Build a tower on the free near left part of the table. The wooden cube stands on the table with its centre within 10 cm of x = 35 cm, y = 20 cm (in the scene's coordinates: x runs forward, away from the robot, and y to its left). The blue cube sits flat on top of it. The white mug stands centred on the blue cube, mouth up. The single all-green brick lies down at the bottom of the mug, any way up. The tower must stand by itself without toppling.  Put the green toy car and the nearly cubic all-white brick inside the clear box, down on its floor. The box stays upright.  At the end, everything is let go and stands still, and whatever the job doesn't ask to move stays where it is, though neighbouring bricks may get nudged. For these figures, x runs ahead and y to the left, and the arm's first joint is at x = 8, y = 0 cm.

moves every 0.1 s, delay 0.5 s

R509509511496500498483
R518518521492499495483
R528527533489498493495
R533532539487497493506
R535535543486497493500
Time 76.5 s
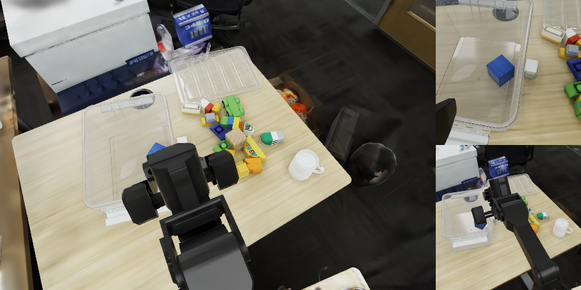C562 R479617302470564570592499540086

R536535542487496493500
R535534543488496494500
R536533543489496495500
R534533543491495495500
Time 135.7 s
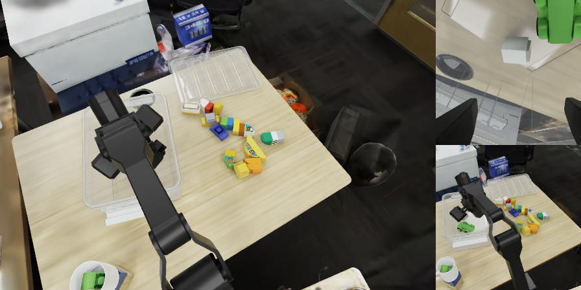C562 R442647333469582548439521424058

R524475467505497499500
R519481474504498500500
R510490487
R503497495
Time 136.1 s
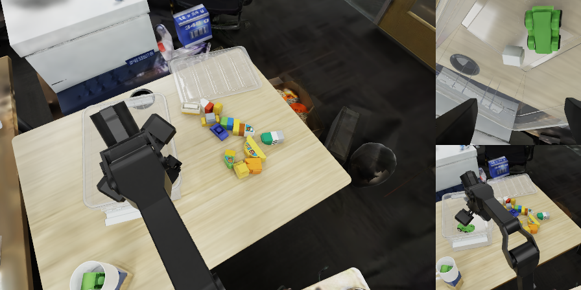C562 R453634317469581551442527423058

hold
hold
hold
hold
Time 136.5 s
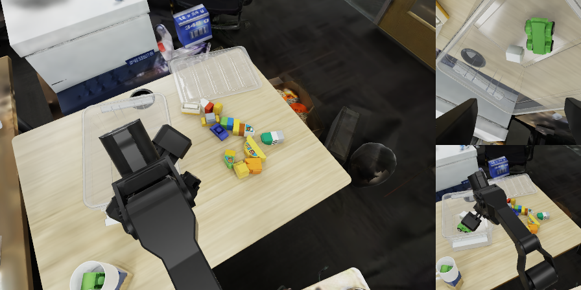C562 R462624306468577555445532423058

hold
hold
hold
hold
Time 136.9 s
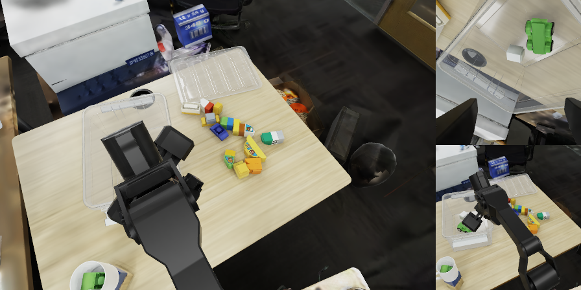C562 R463623305468577555445532423058

hold
hold
hold
hold
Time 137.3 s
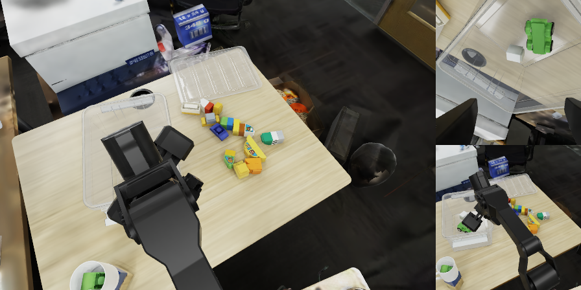C562 R463623305468577555445532423058

hold
hold
hold
hold
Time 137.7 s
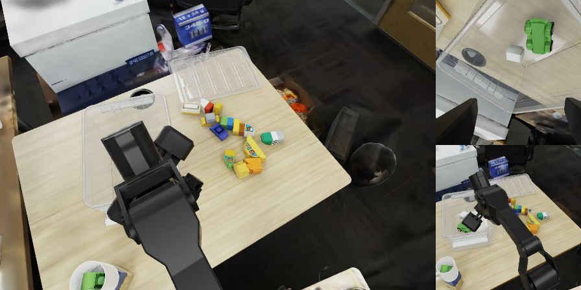C562 R463623305468577555445532423058

done
